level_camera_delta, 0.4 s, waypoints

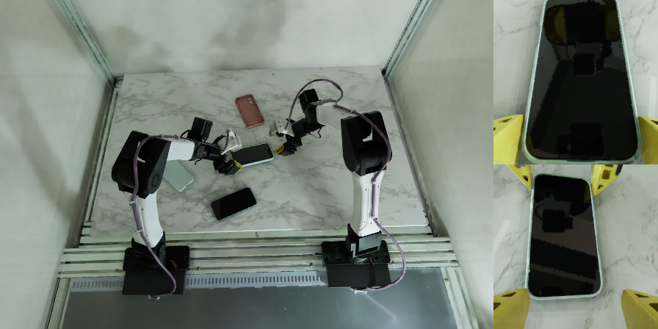R 78 929 563, -77 64 -9, -21 -12 97, 62. L -58 962 520, 73 66 15, 27 -9 -96, 75. Camera 985, -2 89 46, 100 2 0

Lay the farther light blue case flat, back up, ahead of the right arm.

R587425530563503527531 L525404521474469473489
